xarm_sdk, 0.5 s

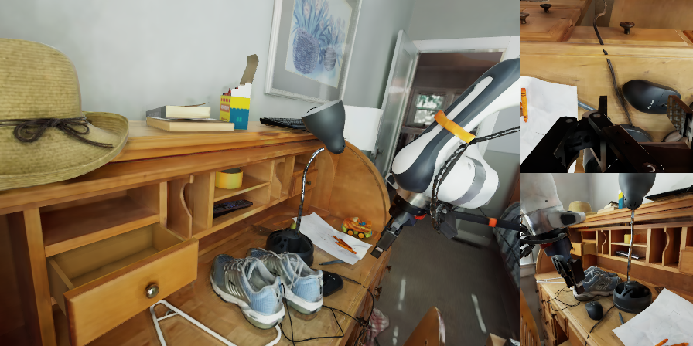R 382 -245 320, 27 -5 -96, 5 100 -4, 60. Camera 354 465 669, 50 -82 -27, -83 -54 11
arm.set_servo_cartesian([382.1, -244.6, 319.9, -177.9, 15.7, 177.9])
arm.set_gripper_position(577)

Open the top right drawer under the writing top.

arm.set_servo_cartesian([324.8, -403.8, 230.6, -182.9, 15.9, 175.7])
arm.set_gripper_position(575)
